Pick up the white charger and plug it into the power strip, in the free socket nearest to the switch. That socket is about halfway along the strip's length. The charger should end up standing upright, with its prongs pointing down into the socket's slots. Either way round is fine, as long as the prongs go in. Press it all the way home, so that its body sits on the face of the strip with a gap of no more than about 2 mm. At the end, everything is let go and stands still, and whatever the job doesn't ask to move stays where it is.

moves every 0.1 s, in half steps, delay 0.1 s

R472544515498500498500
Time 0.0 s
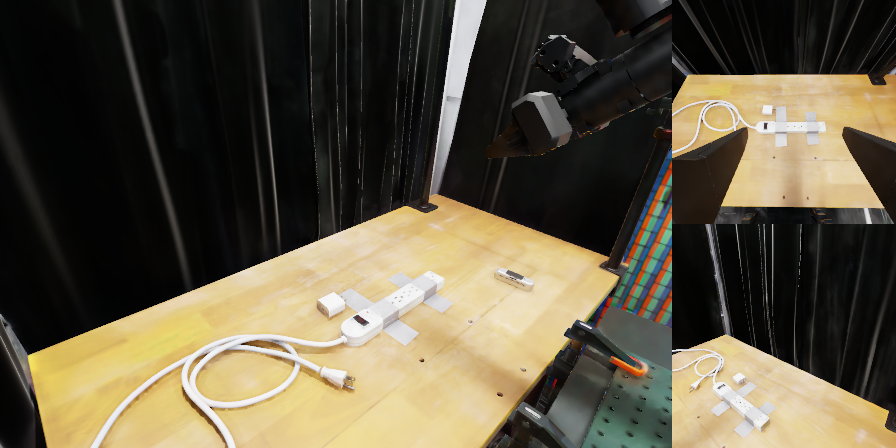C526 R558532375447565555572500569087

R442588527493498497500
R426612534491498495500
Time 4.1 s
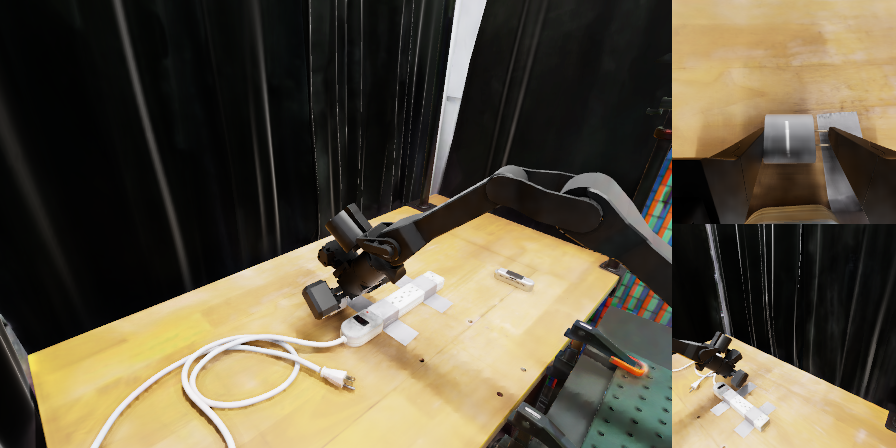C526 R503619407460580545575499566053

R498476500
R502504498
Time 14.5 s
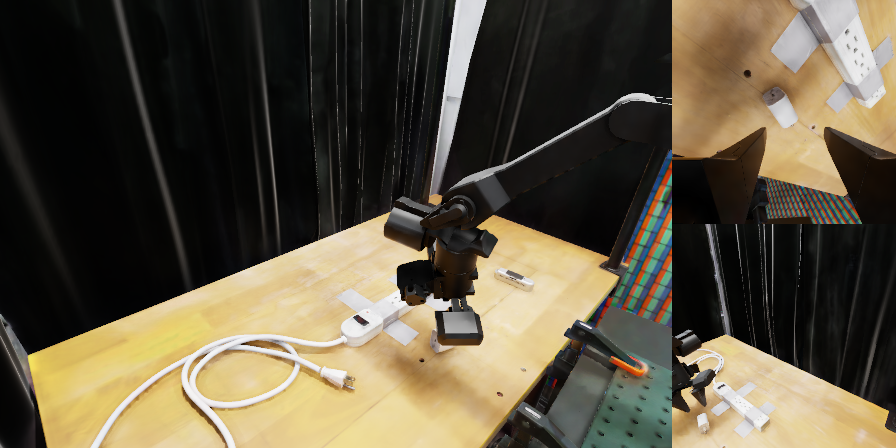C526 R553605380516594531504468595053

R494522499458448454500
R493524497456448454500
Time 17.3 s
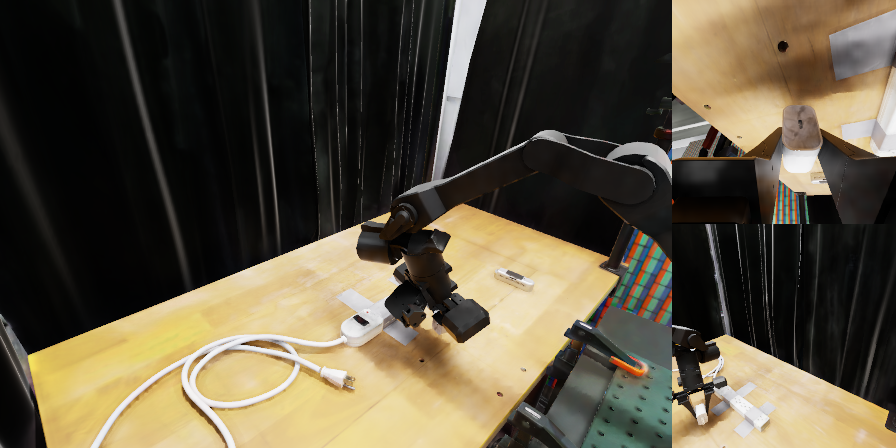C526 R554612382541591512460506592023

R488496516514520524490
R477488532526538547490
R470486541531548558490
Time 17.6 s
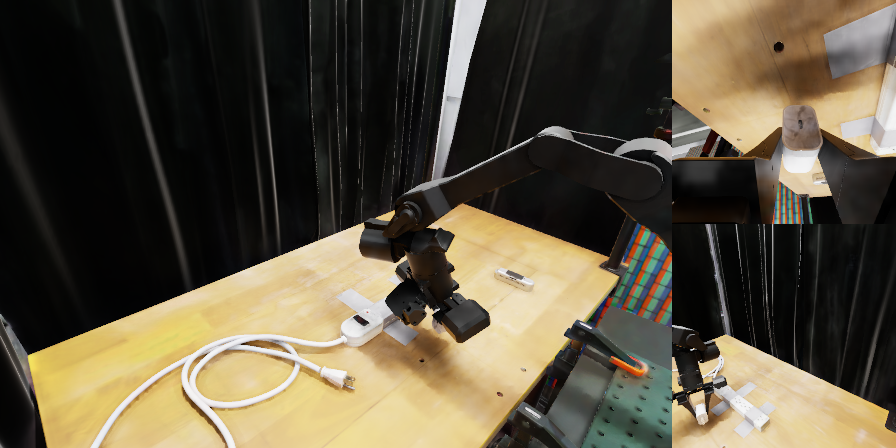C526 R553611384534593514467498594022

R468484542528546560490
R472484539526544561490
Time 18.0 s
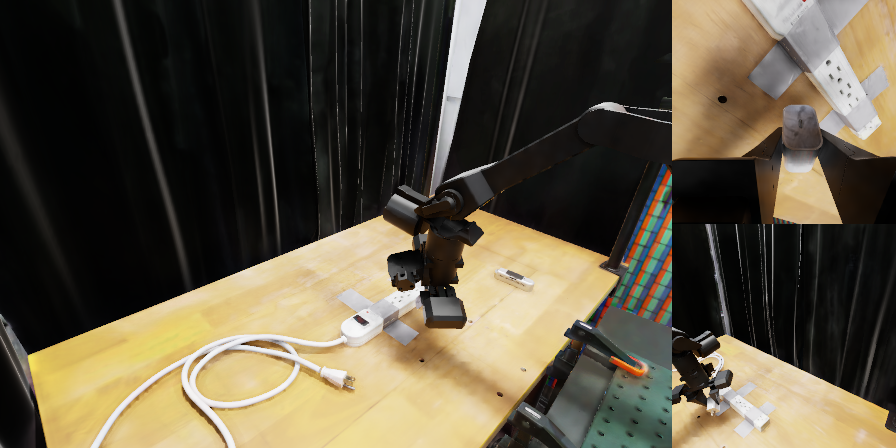C526 R548609391504597526501474597022

R466482544521538568490
R469480545519536570490
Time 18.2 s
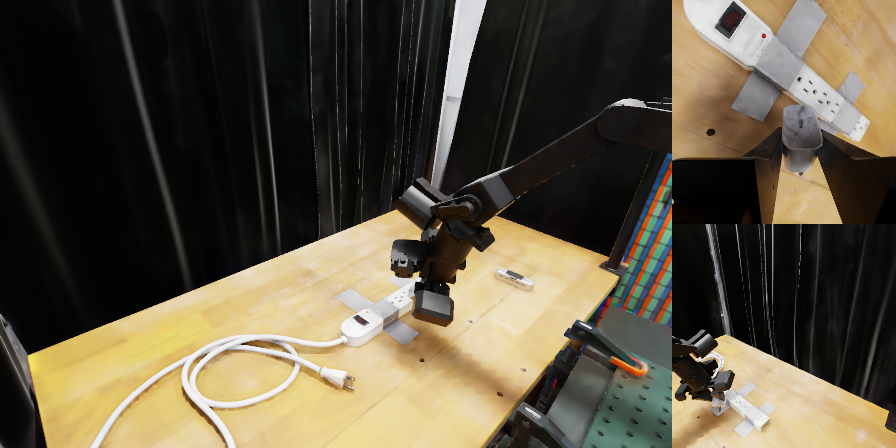C526 R544608396484592537526468591022

R466480544519534570490
R467478546518528572490
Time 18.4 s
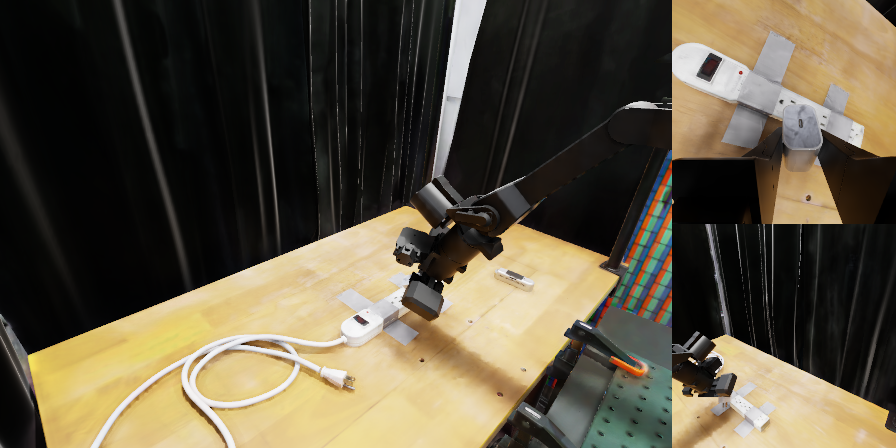C526 R541607400468583546545470584022

R467478546516526574490
R469478545514520575490
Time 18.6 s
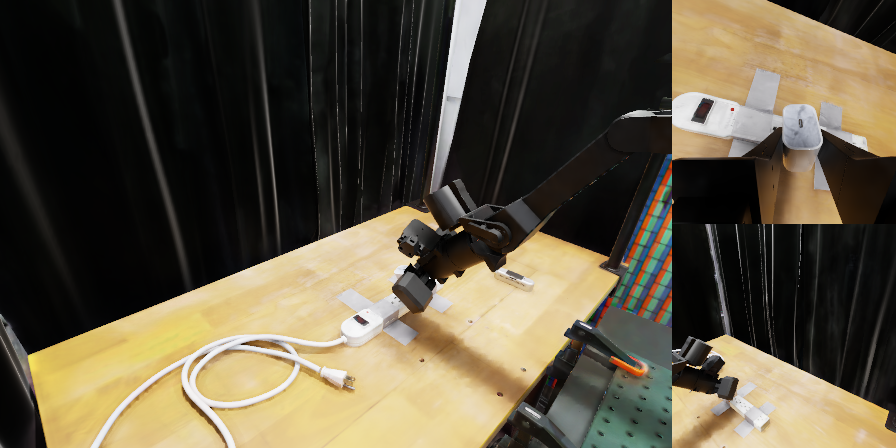C526 R537605405454570555559478577022

R466478544514516577490
R480486527509508545490
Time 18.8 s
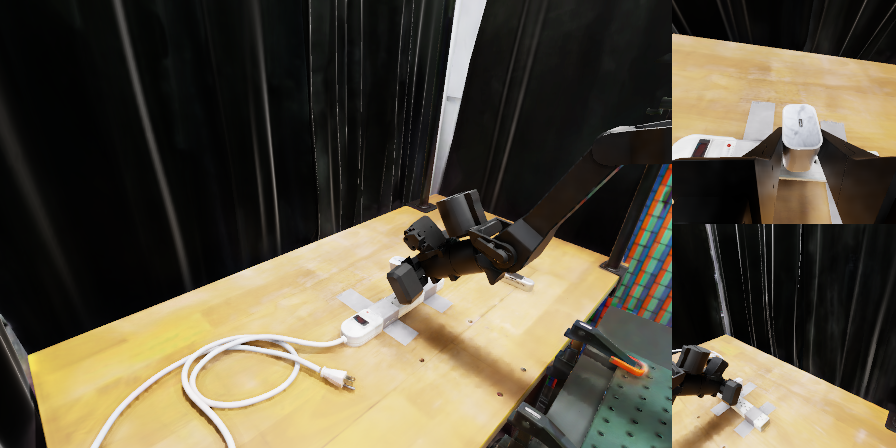C526 R535604408446558561568488572022

R493496509504502514490
hold
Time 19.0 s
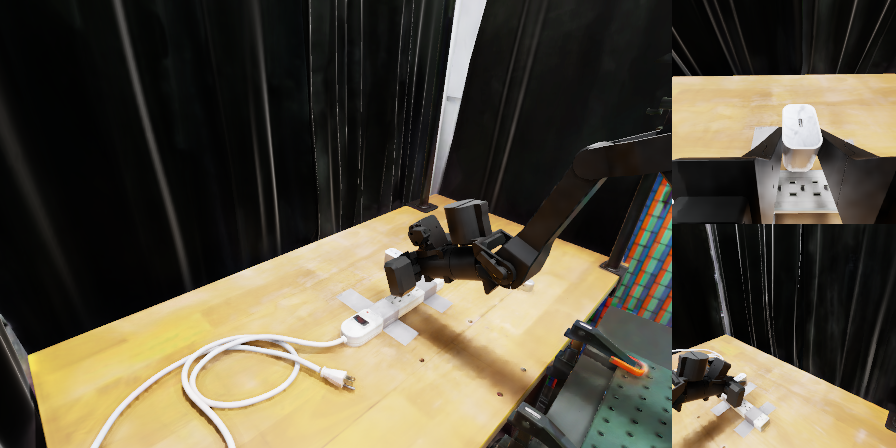C526 R532602412437543565572500570022

hold
hold
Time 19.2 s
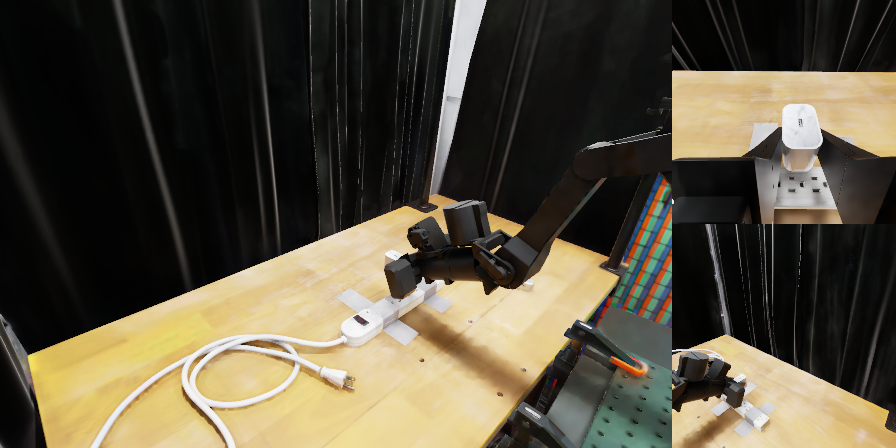C526 R532603412438544564571499570022

hold
R506510489
R513524478
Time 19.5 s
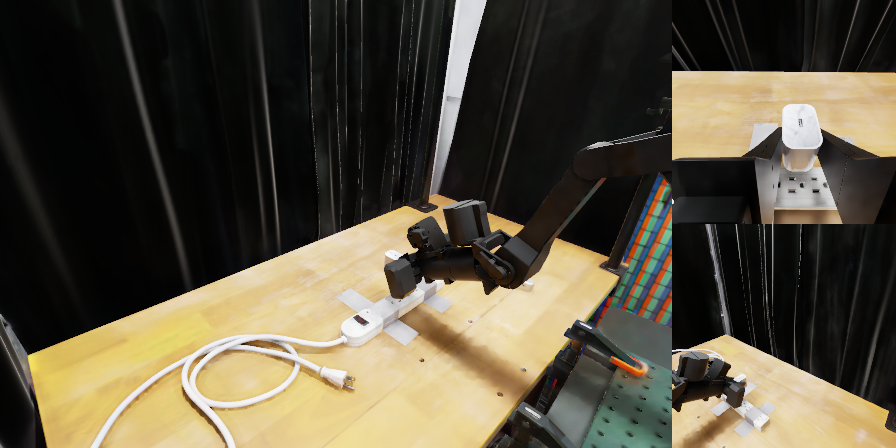C526 R532603411437544565571499570022

R515530477498500498490
R514528484
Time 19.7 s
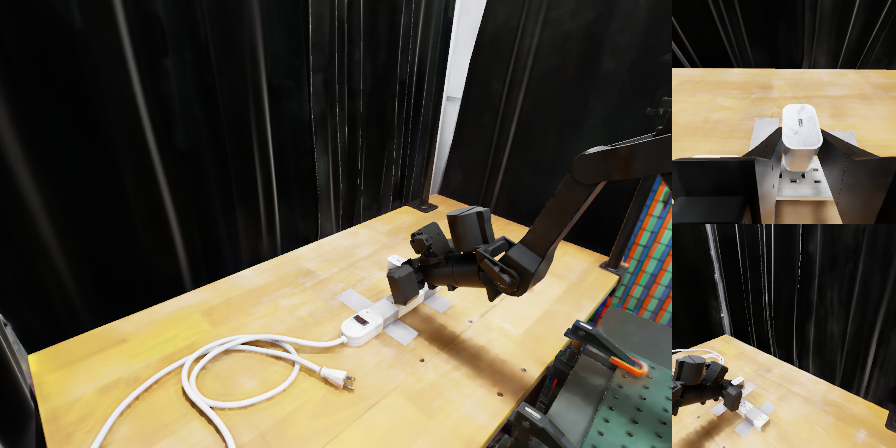C526 R533605409437544564571499570022

R509522491
R503520493
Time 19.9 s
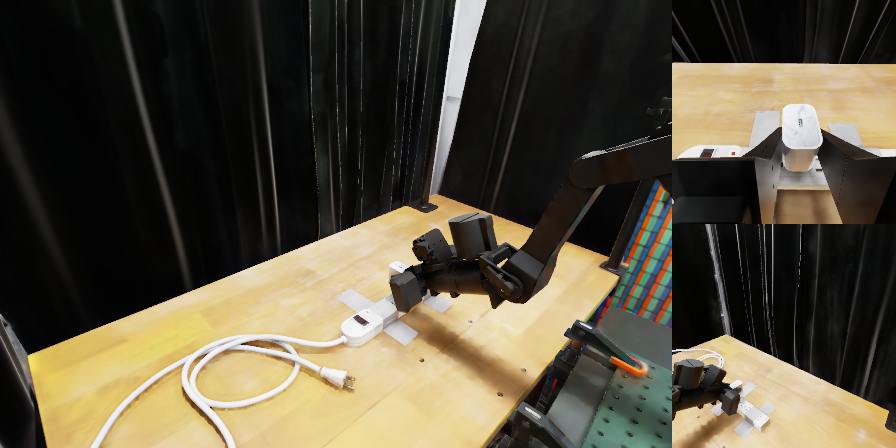C526 R534607408438545564571499570022

R502514498
R500504500
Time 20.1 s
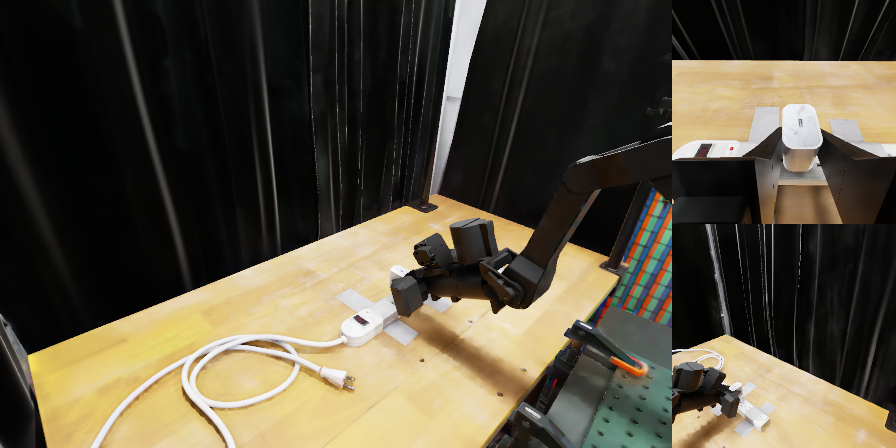C526 R534609407438545564571499570022

R502502500
hold
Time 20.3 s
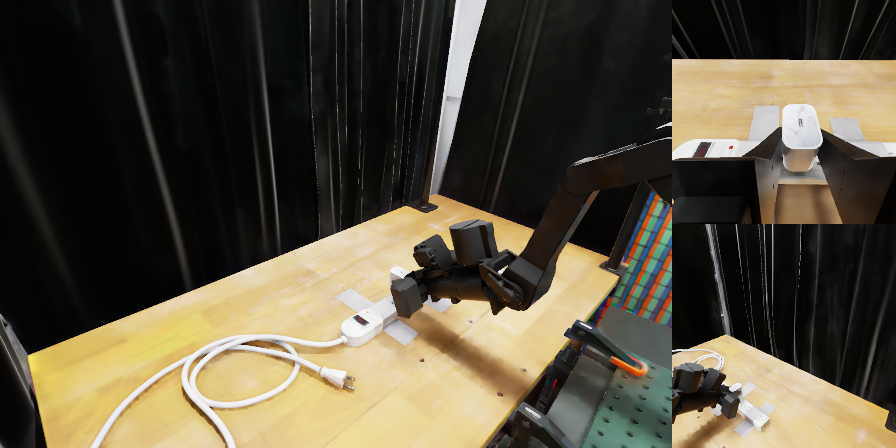C526 R534609407438545564571499570022

R500508498
R500514498
R502520498
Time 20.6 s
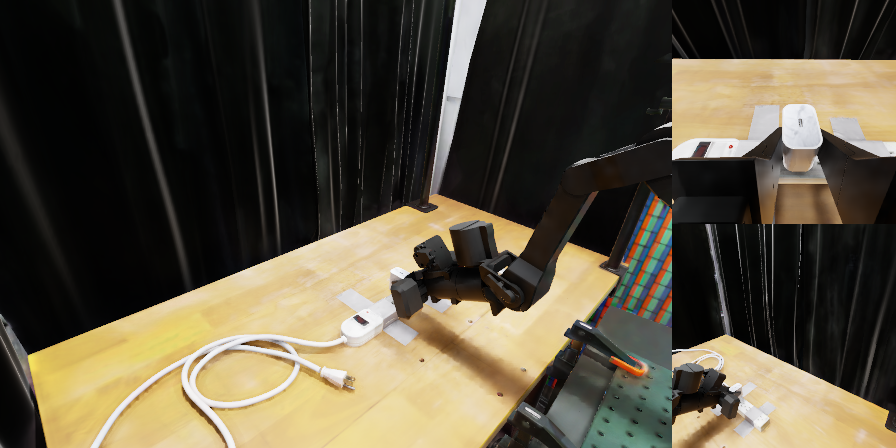C526 R535610407438545564571499570022

R502518500
R504518497
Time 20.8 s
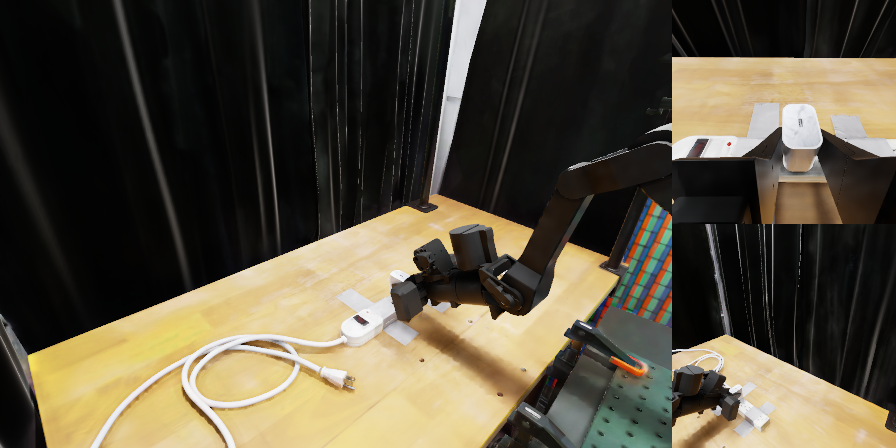C526 R535612407437544564571499570022

R505520495
R505522493
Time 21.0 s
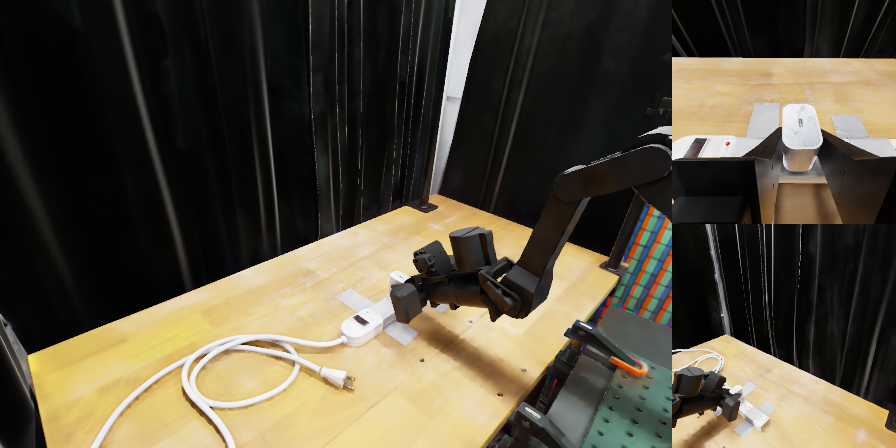C526 R534612407437543565571499570022

R505526493
R505528495
